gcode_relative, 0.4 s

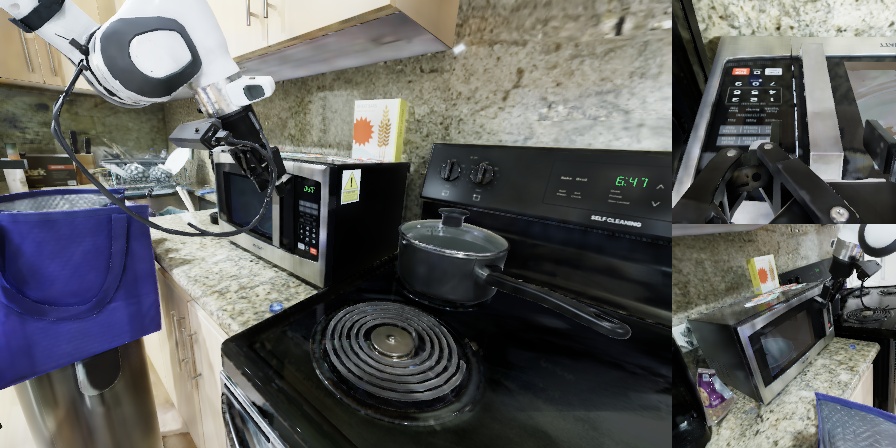R 643 25 230, 49 1 -87, -4 100 -1, 61. Camera 325 -461 329, 70 65 -29, 69 -72 5

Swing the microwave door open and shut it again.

G91 G1 X-0.5 Y-0.3 Z-0.6 A0.0 B0.0 C0.0 S61.3
